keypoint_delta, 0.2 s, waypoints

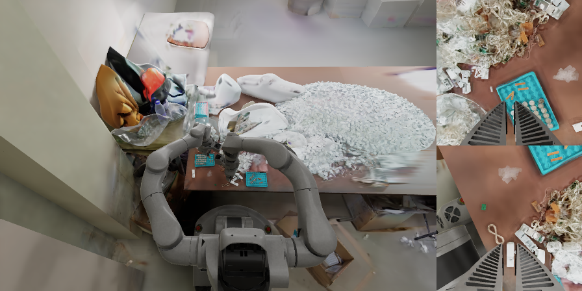R 38 1247 614, -1 100 0, 43 1 90, 21. L -98 1234 787, 3 98 21, -40 20 -89, 13. Camera 1296, -2 82 57, 100 3 0

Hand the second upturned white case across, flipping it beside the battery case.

R499506500501501500501501500 L500500500498501496502499504
